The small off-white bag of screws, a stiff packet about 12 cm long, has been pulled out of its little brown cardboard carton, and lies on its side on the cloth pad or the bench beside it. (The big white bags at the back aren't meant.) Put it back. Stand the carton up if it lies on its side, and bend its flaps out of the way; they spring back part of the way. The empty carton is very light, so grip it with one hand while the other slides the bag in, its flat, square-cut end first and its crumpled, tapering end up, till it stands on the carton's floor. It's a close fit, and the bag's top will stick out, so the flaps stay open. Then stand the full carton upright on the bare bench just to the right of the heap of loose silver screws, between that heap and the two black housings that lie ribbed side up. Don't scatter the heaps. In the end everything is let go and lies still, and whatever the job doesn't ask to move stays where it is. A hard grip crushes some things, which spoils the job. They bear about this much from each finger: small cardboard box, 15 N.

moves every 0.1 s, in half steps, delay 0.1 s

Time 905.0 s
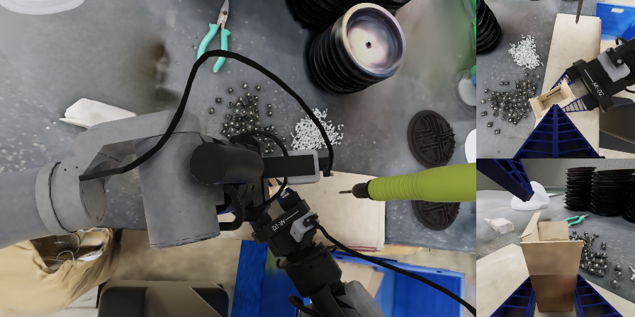C569 R567665267449514585586501551042e649654158 L566641263569572507510499401002e461608237

hold
hold
hold
L525508513
L549516528
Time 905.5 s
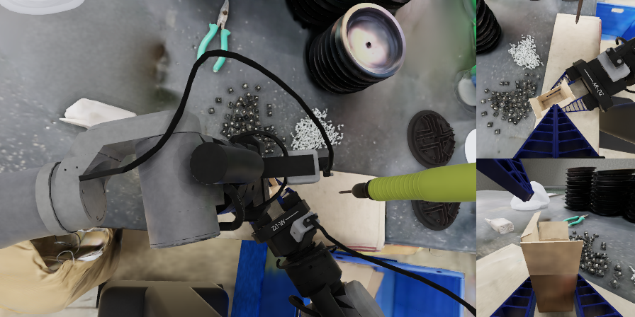C569 R567665267449514585586501551042e649654158 L567642263569572507510499401002e461608238

L538510523
L522520516
L519534512
L511534504
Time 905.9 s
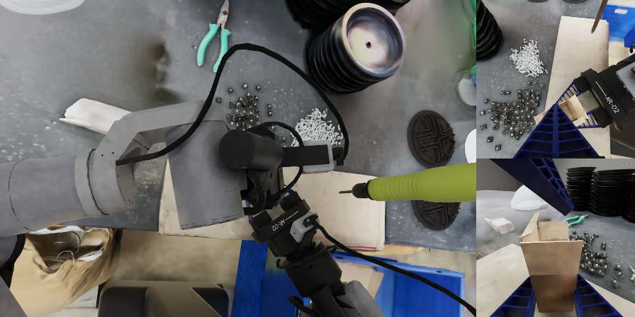C569 R567665267449514585586501551042e649654158 L574646267569572507510499401002e468611241

L500524502
L487510495
L476500485
L462500477
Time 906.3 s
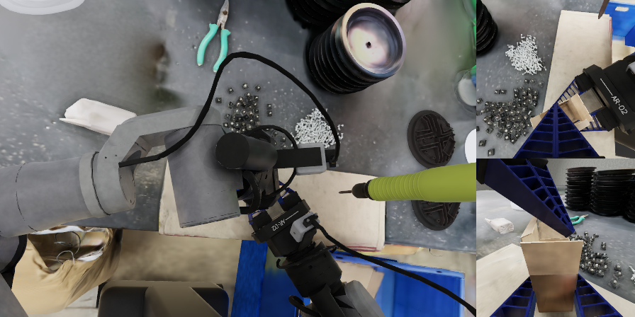C569 R567665267449514585586501551042e649654158 L573650266569572507510499401002e467613240

L457506470
L455514471
L457518472
L472512484
